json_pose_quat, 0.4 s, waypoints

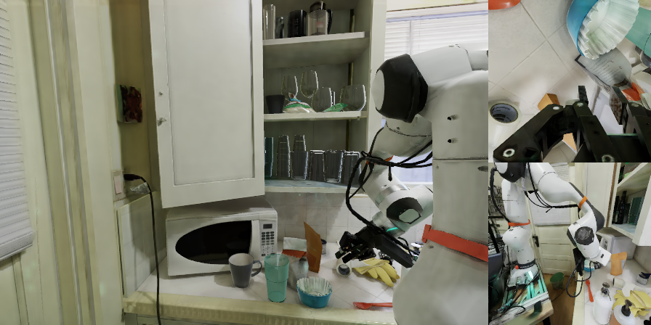R 423 -272 148, 59 34 -73, 28 76 58, 30. Camera -83 414 569, 86 -50 -10, -50 -86 -2
{"arm": {"position": [0.423, -0.272, 0.148], "rotation": [0.261, 0.232, 0.901, 0.256], "gripper": 0.030}}

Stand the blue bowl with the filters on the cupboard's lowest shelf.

{"arm": {"position": [0.409, -0.238, 0.084], "rotation": [0.263, 0.267, 0.894, 0.244]}}
